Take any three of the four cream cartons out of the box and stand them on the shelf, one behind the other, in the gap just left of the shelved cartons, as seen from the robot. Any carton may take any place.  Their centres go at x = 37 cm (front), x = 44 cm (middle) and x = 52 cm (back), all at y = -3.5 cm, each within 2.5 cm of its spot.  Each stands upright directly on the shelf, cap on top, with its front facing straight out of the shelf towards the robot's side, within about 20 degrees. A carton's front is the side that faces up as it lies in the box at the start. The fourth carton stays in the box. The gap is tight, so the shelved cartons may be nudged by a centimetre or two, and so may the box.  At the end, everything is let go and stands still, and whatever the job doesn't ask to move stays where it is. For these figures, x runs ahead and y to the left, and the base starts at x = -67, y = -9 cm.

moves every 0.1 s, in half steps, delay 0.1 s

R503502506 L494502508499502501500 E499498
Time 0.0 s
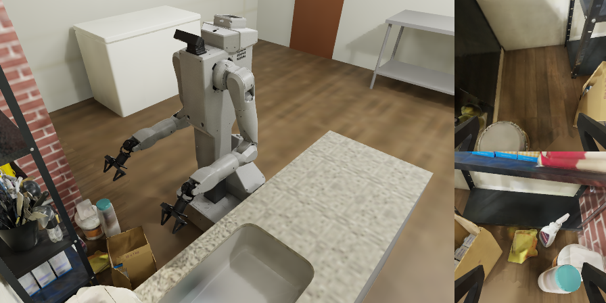C537 R329806591443562446425487564089e435773699 L430805494452562438429515569089e527773610 E500555

R505498511499500499500 L488502511500502503500
R516502529496502496500 L474506530500508506500
R521504543496504496500 L463506545498512510500
R529508552496504493500 L456508555498512510500
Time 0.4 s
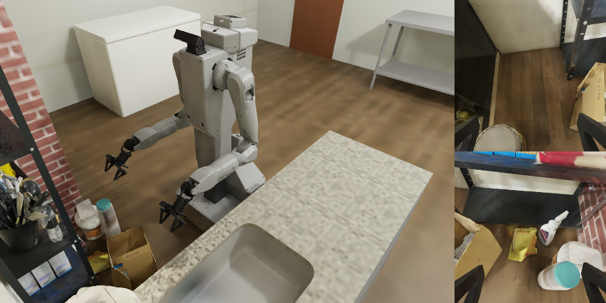C537 R330806596443562446426489566089e439773702 L425806499446559440433513573089e528773612 E500555

R534510551496502493500 L457510557498512510500
R532508552496502493500 L454508556500512511500
R520504530497502494500 L473506533500508506500
R522502532496502496500 L473508530500508506500
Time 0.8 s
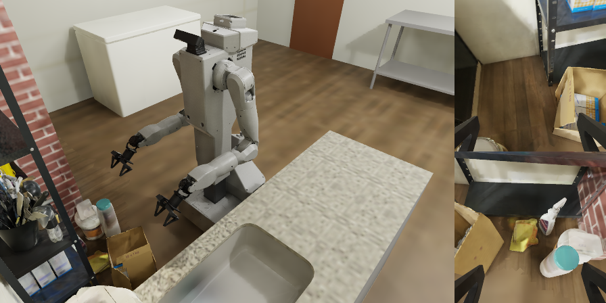C537 R335808606444564447427492568089e445772708 L417807510438556445438509578089e529773615 E500555

R524498540495502494500 L463506540498510510500
R534502553493504493500 L456506549497512511500
R527510546497504494500 L470512541500510506500
R530510541496502493500 L470514541500510506500
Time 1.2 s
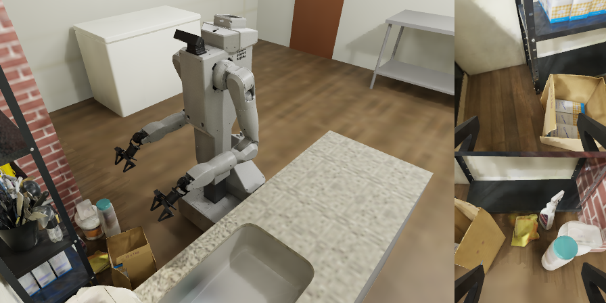C537 R340809616444565448429496571089e452771714 L408808521429551450446506584089e529773617 E500555

R531504542495502491500 L465510541498510510500
R529500552495504494500 L457510548498512510500
R523504542 L468510539500508506500
R528508539496502493500 L468510539498508507500
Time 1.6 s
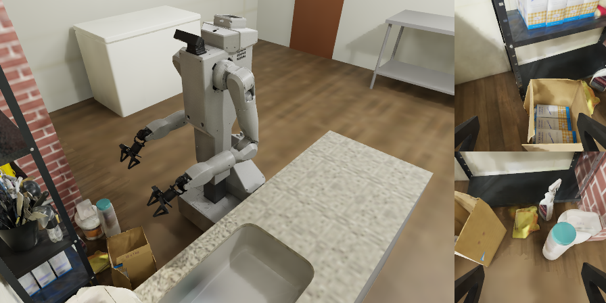C537 R344810623445566448431500572089e458768719 L401809528423546455451504587089e529773619 E500555

R530506546495502491500 L462508541498510510500
R531502553493504493500 L456512549498514510500
R524504540496502496500 L466508537500510506500
R528506539497502494500e523482536 L466506534498508507500
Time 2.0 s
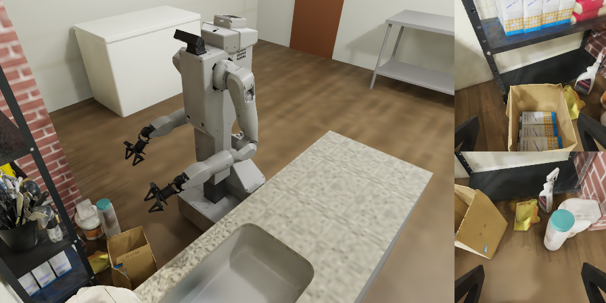C537 R349812633447567448433505574089e465765725 L394811539417541462459502591089e527773621 E500555

R527502543495504494500e524478540 L459504538497510508500
R528500553495504494500 L452508548498512510500
R521506546 L463506537498510507500
R524506540497502494500 L465504533498508507500
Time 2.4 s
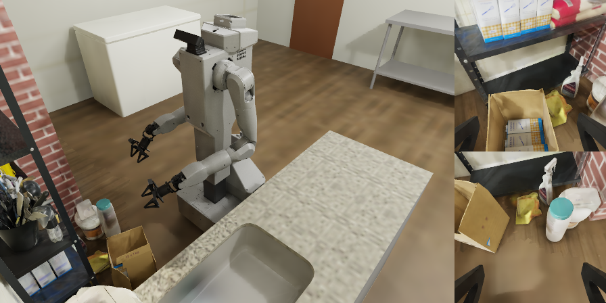C537 R354814644448568449436509577089e472761731 L385813550412535469467500595089e525773622 E500555

R526502536495502494500 L463502534497510508500
R523500536495502494500 L464504531498508507500
R520502536496502496500 L469504526498506507500
R518500525 L472500520498506507500
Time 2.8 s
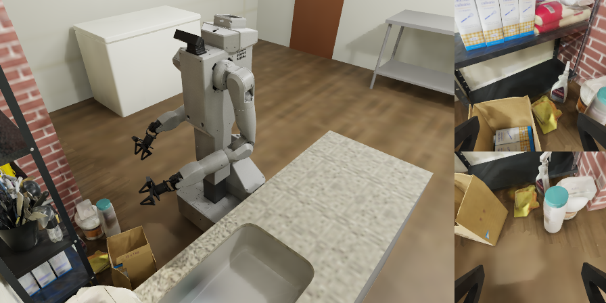C537 R359816651450569448438513577089e476758735 L379813557408530475473500596089e523773622 E500555

R512498516496500498500 L478500515498504504500
R510498510 L483500508499502501500
R507496507497500497500e499492517 L486500505500502503500e495500486
R507494504e499492517 L486498505e496500484
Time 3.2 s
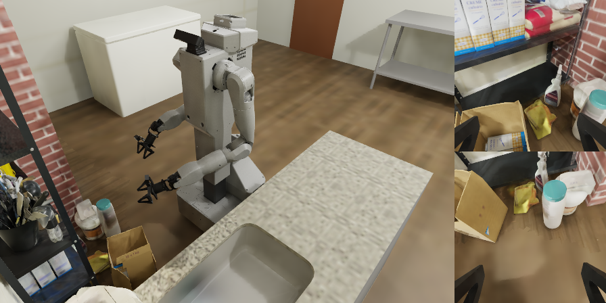C537 R361816654451569447439516578089e478756737 L376814561407528478477499597089e521773622 E500555

R504494507 L487498504500502503500
R503496509497500500500 L492502497497502503500
R504496507 L492502497
R503496506 L493502496
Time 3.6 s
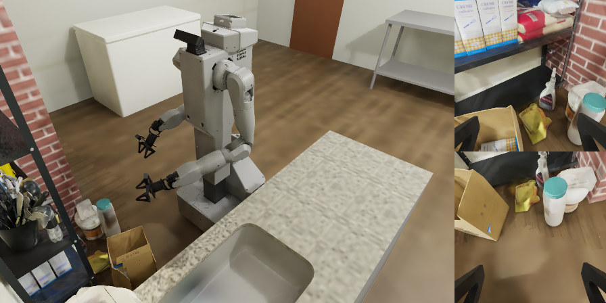C537 R362816656451570448439516578089e479755739 L374814563406526480479499598089e520774621 E500555

R501494499 L496498496
R500492494 L499498493
R499492493 L499498493
R499492496 L499498493
R499494496 L499498493
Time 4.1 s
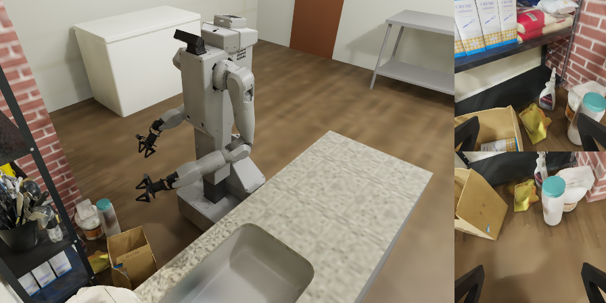C537 R362816656451570448440516578089e480754739 L374814563406526480479499598089e520774621 E500555

R499496496 L499498493
L499500496
hold
hold
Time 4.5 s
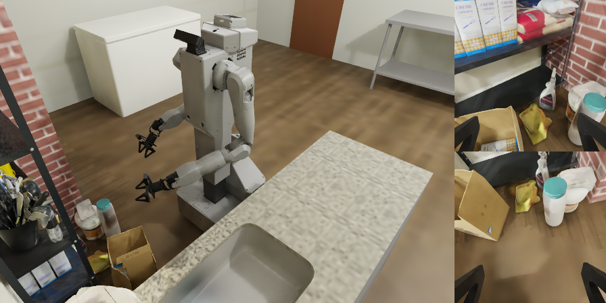C537 R362816656451569447439517578089e479754739 L373814563406526480479500598089e520774620 E500555

hold
B504503502
B509505505
B513508507
B516510507
B516511508
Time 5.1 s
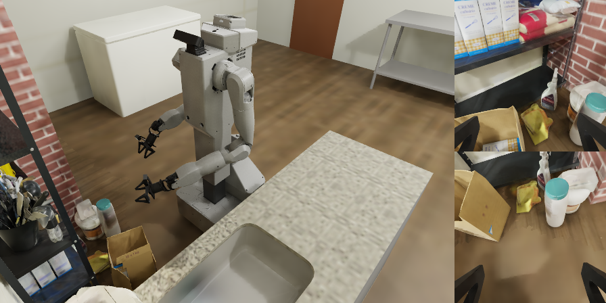C537 R361816653452569447439517577089e478754737 L373814560406526479478500598089e520774618 E500555

B517511508
B516511509
B517511509
B517511509
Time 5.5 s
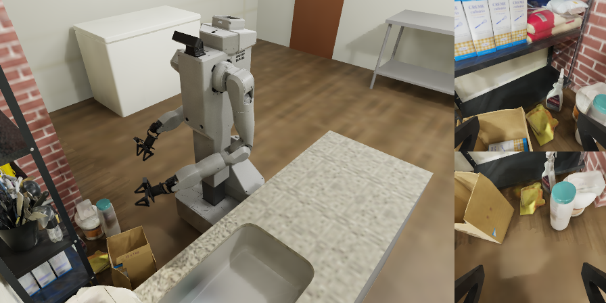C537 R361816647452569446437517576089e476754733 L374814554406526478477500597089e519774615 E500555

B517511509
B517511509
B517511509
B516511508
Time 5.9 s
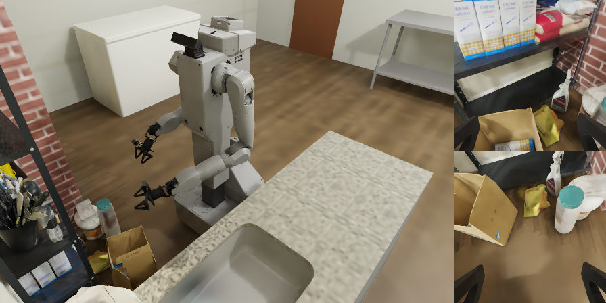C537 R360816640453569445436517575089e474754728 L375814547407526476475500597089e519774611 E500555

B516512508
B516512509
B517512509
B517511509
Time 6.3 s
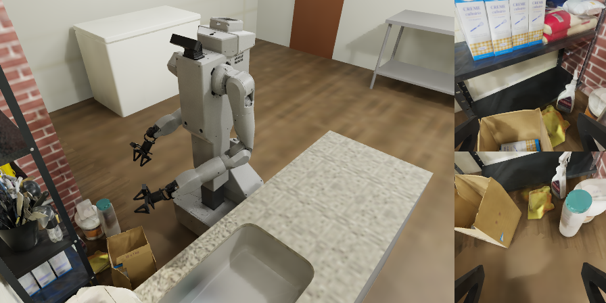C537 R359816633454569444435517574089e471754723 L376814541407526474473500596089e519774607 E500555

B517511509
B517511509
B517511509
B517511508
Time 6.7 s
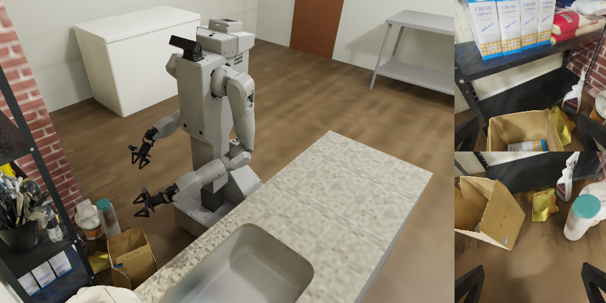C537 R359816625456569443433517572089e469754718 L378814533408526472471500596089e519774602 E500555

B517511508
B517511509
B517511509
B516511509
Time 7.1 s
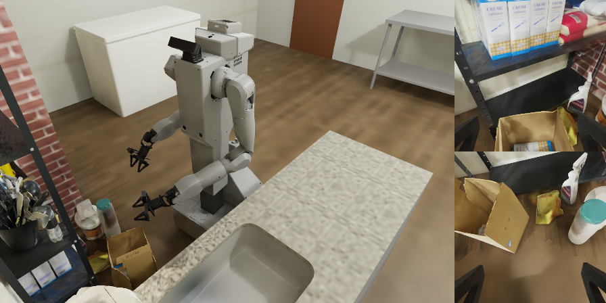C537 R358816619457569442432517571089e467754713 L379814527408526471469500595089e519774599 E500555

B516511509
B516511508
B517512508
B517512509
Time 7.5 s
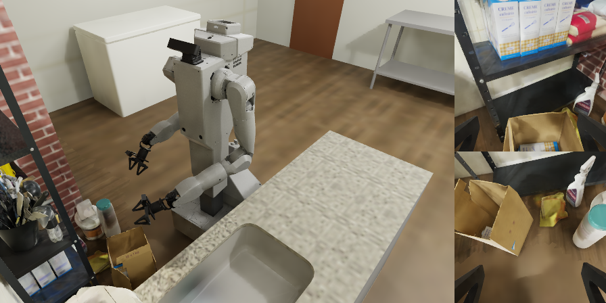C537 R358816611458569441430517570089e465754708 L381814520409526469467500595089e519774594 E500555

B517512509
B517511509
B517511509
B517511508
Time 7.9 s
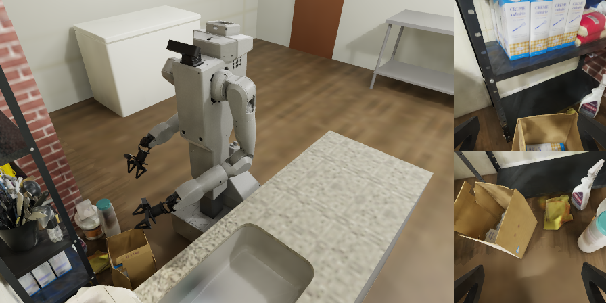C537 R358816604459569441429517569089e463754703 L382814514409526467466500594089e520774591 E500555

B517511509
B517511509
B517511509
B517511509
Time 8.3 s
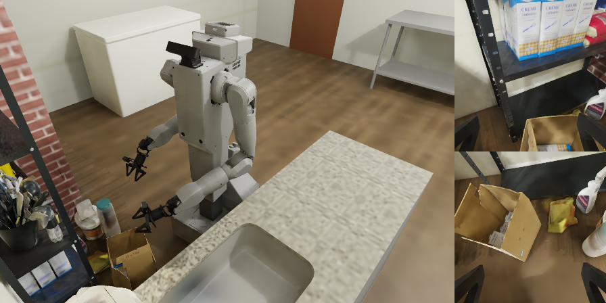C537 R358816596460569440428517567089e461754697 L384814506410526465464500593089e520774586 E500555

B517511508
B517511508
B517511508
B517511509
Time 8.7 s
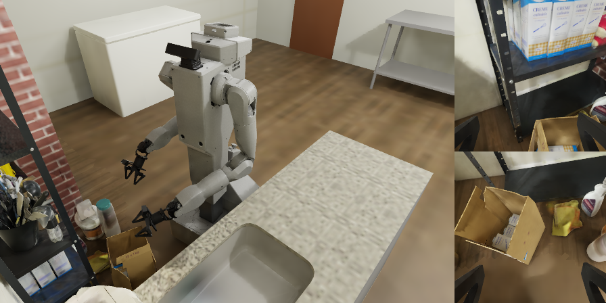C537 R358816589461569439427517566089e459754692 L386814500411526463462500593089e520774582 E500555

B517511509
B517511509
B516511509
B516511509
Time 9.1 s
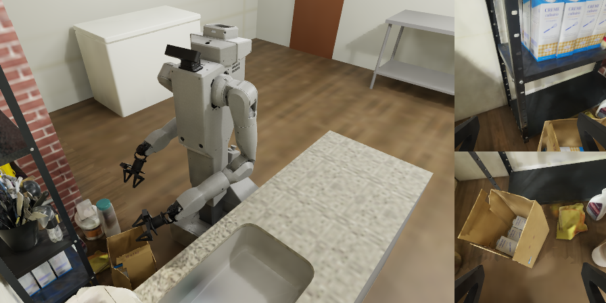C537 R359816582462569438425517564089e458754687 L388814493411526462460500592089e521774578 E500555

B516511509
B517511509
B517511508
B517511508
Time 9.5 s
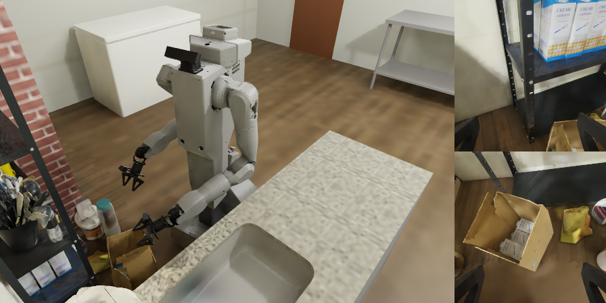C537 R359816576463569438424517563089e456754683 L390814488412526460459500591089e521774575 E500555

B517511509
B517511509
B517511509
B517511509
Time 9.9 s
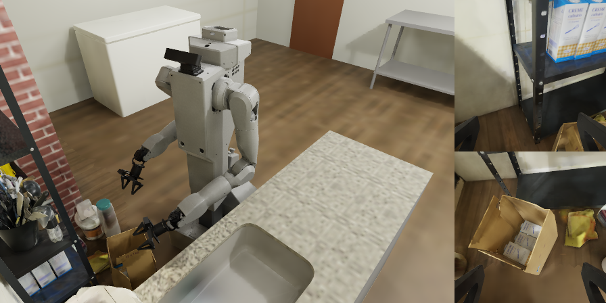C537 R360816568465569437423517561089e455754677 L393814481413526458457500590089e522774570 E500555

B517511509
B517511508
B517511508
B517511508
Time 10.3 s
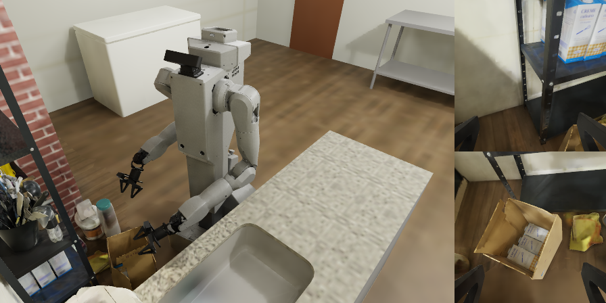C537 R361816562466569436422517560089e454754672 L395814475414526457455500589089e522774567 E500555

B517511509
B517511509
B517511509
B517511509
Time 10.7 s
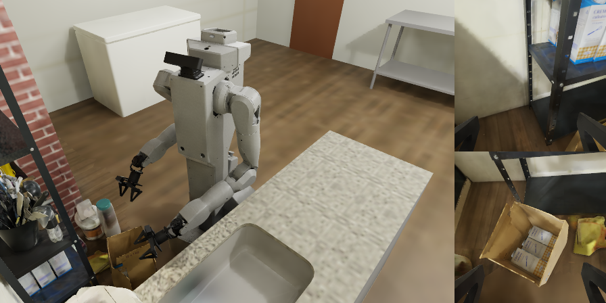C537 R361816555467569436421517559089e452754667 L397814469414526455454500589089e523774563 E500555

B517511509
B517511509
B517511509
B517511508
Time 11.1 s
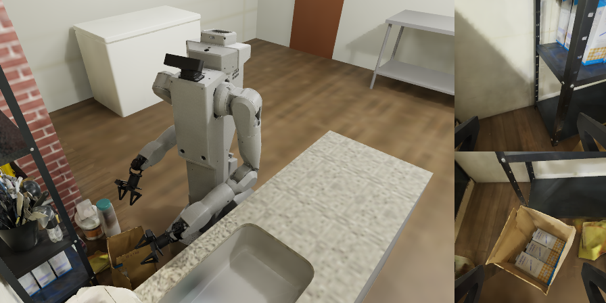C537 R362816548468569435420517557089e451754662 L400814462415526454452500588089e524774559 E500555

B517511508
B517511508
B517511509
B517511509
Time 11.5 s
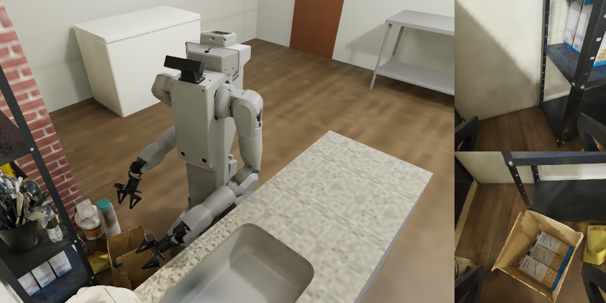C537 R364816541469569435419517556089e450754656 L402814456416526452450500587089e525774555 E500555

B513509506
B509506503
B505503501
hold
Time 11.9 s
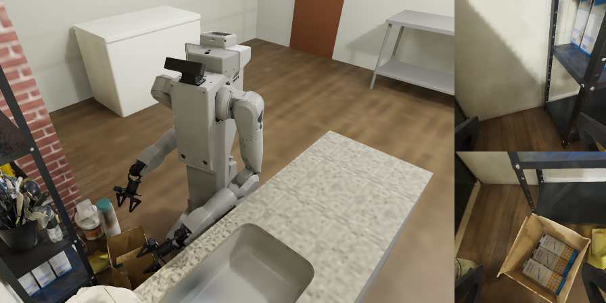C537 R365816536470569434418517555089e450754652 L405814451417526451449500586089e526774552 E500555

hold
hold
R497506499504500498500 L496504500501502502500
R497514497505500496500 L491508500499506503500
R495532494512496492500 L478520499499512507500
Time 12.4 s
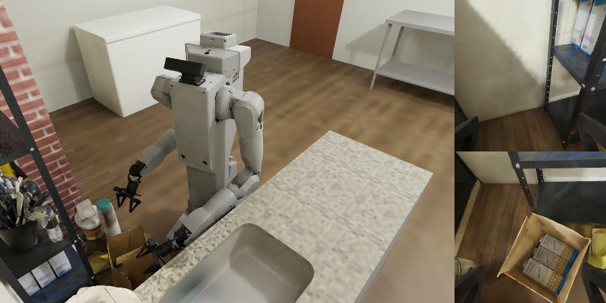C537 R365816536471570435418517555089e449755652 L404815451416526451450500586089e525774551 E500555

R491548489518494487500 L470526496500516509500
R485562487522492486500 L460536494499520512500
R483566482522492486500 L455538492498522514500
R487552486517494488500 L464530493501516511500
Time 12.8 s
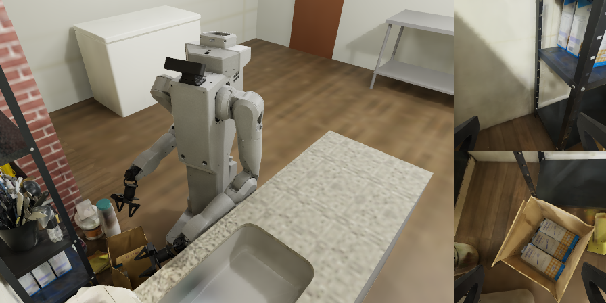C537 R363828535482582445417517553089e439759647 L398822451408517464463498593089e520773542 E500555

R487552486517492488500e431516479 L461528492501518511500
R488564488520490486500e419516478 L454530495498522514500
R483560497521492488500 L457536493499520512500
R475556494518492492500 L457528489499518512500e434472423
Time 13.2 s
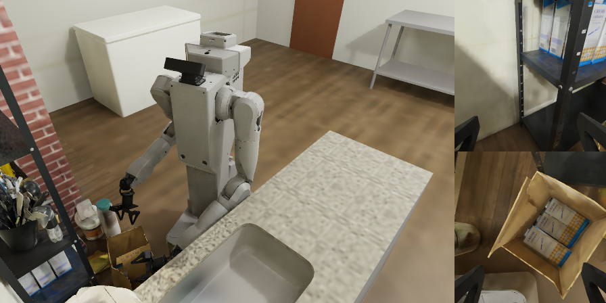C537 R363839533493588454416520551089e429762642 L392829451404511476475496597089e511771532 E500555

R484562490520490491500 L452532491498522514500e409456408
R493560490517492490500 L456530490499520512500
R483558492522494496500e386506491 L450532488498522514500e351430390
R483564492529492500500e322498505 L445524510499528516500e359446404
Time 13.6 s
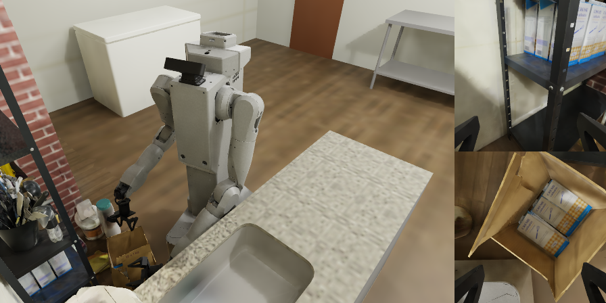C537 R361851530501594465415519550089e415766636 L385836450401502489489495599089e495765517 E500555

R483552501525492502500e312498522 L450526492498522514500e362450405
R474546514526492504500e318498520 L458522491498518510500e393476426
R471554513536490507500e303492494 L451518498498518505500e424498449
R474538514530492508500e328494495 L454510506499516507500e458524471
